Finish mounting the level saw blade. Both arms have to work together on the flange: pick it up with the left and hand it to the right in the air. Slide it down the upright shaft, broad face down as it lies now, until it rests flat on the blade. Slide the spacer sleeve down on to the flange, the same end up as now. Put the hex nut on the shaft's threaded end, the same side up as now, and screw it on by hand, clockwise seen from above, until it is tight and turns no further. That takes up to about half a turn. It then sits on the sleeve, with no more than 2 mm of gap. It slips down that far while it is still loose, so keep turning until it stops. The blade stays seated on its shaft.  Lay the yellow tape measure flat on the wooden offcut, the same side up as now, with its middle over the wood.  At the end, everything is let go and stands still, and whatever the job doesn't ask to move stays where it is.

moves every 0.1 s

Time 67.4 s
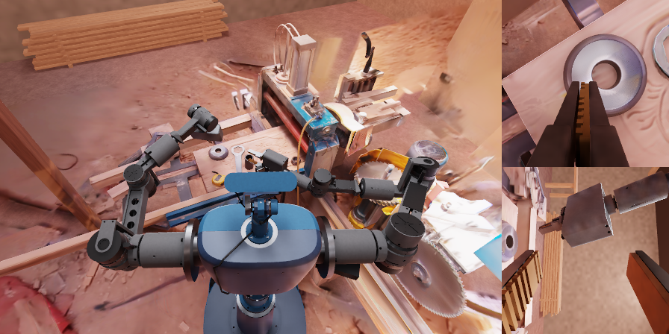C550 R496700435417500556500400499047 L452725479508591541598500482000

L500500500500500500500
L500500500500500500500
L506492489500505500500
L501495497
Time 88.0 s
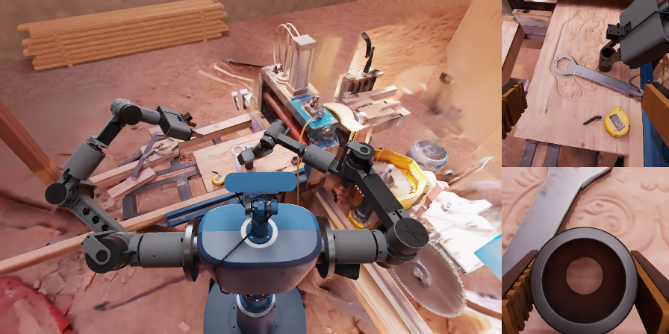C550 R495738463476584549589500545042 L447682450566564538549500413065

R500500500500500500460
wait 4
R500489500
R500478500
R500467500
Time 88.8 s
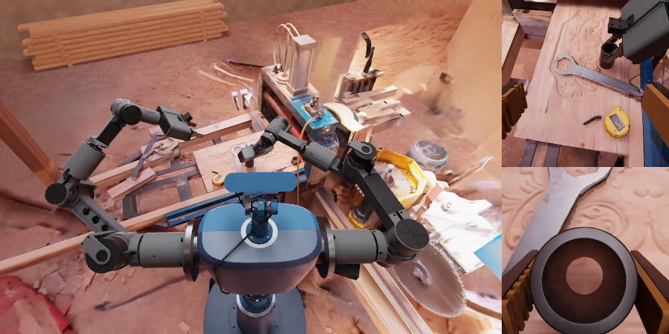C550 R495733463476584548590500544042 L447682450566564538549500413065

R500460500
R500465501
R500472501
R499485500
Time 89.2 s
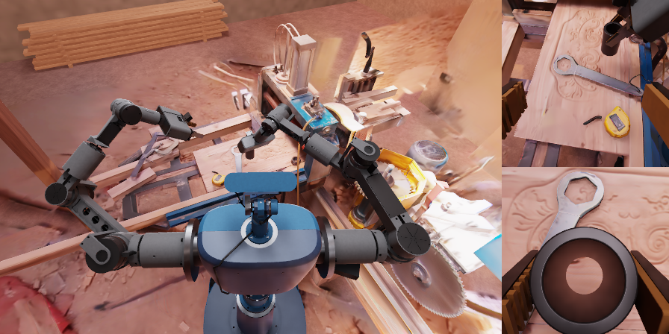C550 R495720463476584548590500544042 L447682450566564538549500413065

R499496500
hold
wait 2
R512498488
R524495477
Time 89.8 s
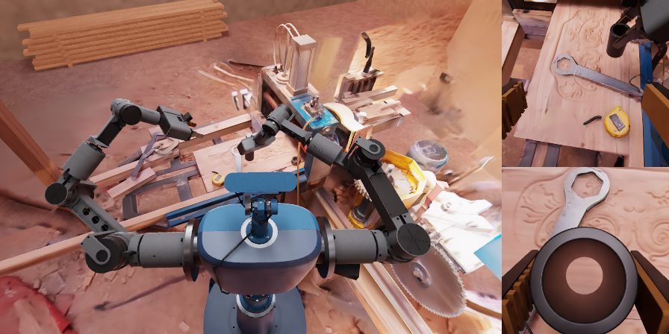C550 R497719458475584548589500545042 L447682450566564538549500413065

R538491469
R545489461
R548489460
R548489460
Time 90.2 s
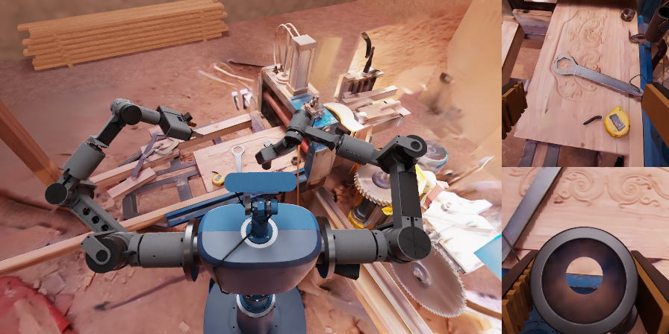C550 R516715442476584548589500545042 L447682450566564538549500413065

R549489461
R549489462500502500490
R553489467500504500490
R557489472501505500490
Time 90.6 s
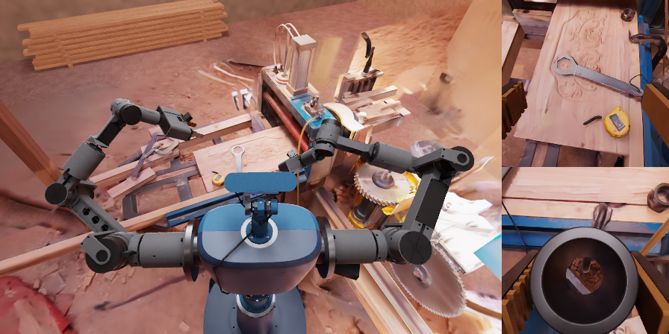C550 R538710425478584549591499542042 L447682450566564538549500413065

R560489480501507500490
R562490486500509500490
R563491494500511501490
R564491501500513501490
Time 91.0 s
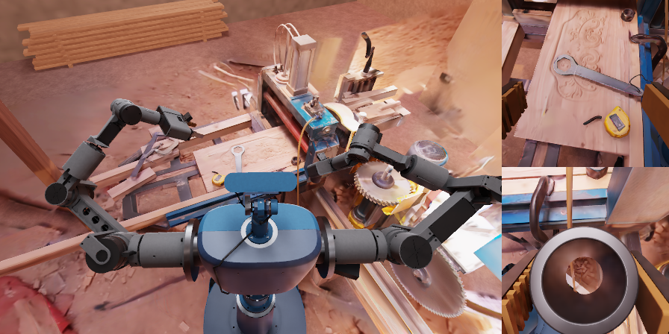C550 R565707420485584552596499529042 L447682450566564538549500413065

R564492506500515500490
R563493509500515500490
R563493512500514501490
R563494513500514501490
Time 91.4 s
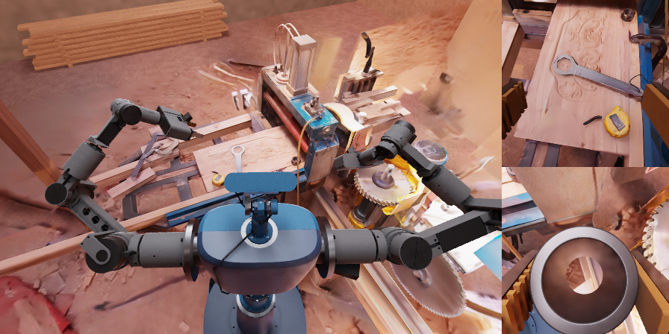C550 R593704425496584554600499508042 L447682450566564538549500413065

R563496514500515500490
R563497516500514500490
R562499519500513500490
R561501520500513501490
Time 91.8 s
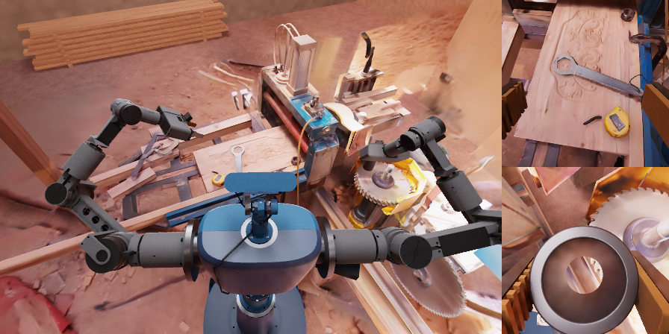C550 R620702433507584554599499488042 L447682450566564538549500413065

R559503522500512501490
R558504525500512500490
R555508524500510500490
R552513523500509500490
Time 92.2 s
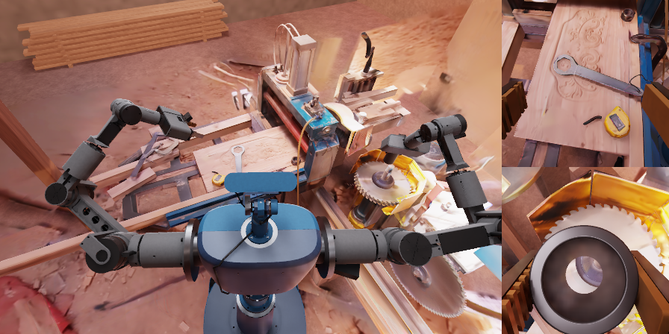C550 R645705443516584552596500472042 L447682450566564538549500413065

R532520514500506500490
R512525506
R504515502
R502503500
